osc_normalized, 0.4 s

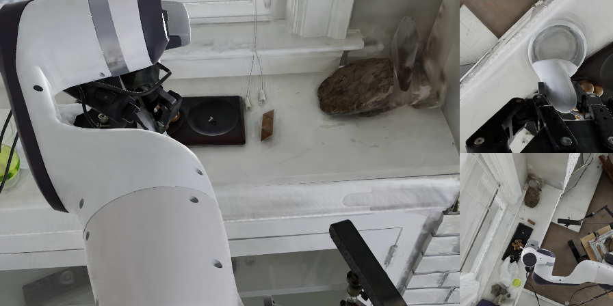R 418 592 104, 14 -1 -99, -2 100 -2, 34. Camera -9 117 748, 52 40 -75, 61 -79 1

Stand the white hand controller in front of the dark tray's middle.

[0.001, 0.000, -0.034, -0.003, 0.002, 0.002, 0.84]
